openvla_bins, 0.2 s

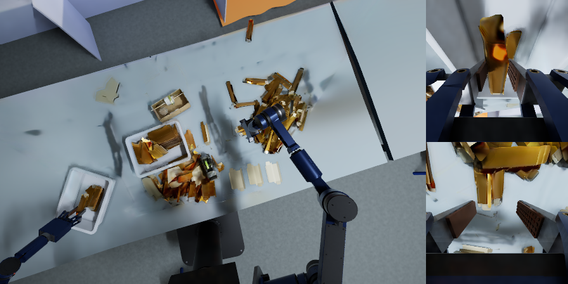R 179 -57 1061, -2 6 100, 41 91 -5, 63. L -697 358 992, 12 -29 95, -95 -32 2, 31. Camera 1133, 0 -7 -100

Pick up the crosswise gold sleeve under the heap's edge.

134 127 132 127 131 134 217 128 128 128 128 128 128 0
